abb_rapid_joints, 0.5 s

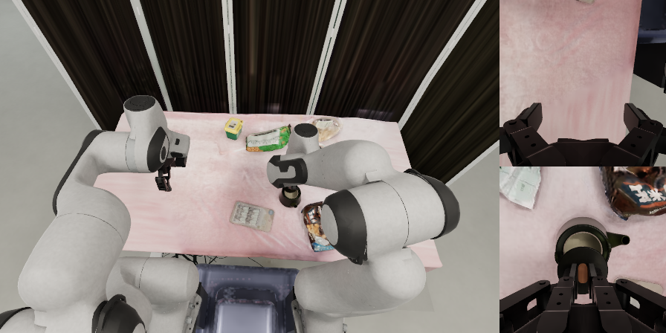R joints 1 -3 11 -151 1 148 57, 419 -157 122, 0 0 -100, -100 1 0, 10. L joints 1 -42 1 -154 1 112 45, 324 262 299, -1 0 -100, -100 -2 1, 85. Camera -139 -3 1093, 54 1 -84, 4 -100 1
T_ROB_R: MoveAbsJ [1.1,-3.2,11.5,-150.7,1.5,147.6,56.7], vmax, fine, tool0;
T_ROB_R: g_MoveTo 10.3;
T_ROB_L: MoveAbsJ [1.1,-41.5,0.6,-154.4,0.8,112.2,45.5], vmax, fine, tool0;
T_ROB_L: g_MoveTo 84.9;

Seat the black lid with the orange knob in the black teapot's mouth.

T_ROB_R: MoveAbsJ [0.8,-1.5,11.2,-151.0,0.7,149.4,56.8], vmax, fine, tool0;
T_ROB_R: g_MoveTo 0.2;
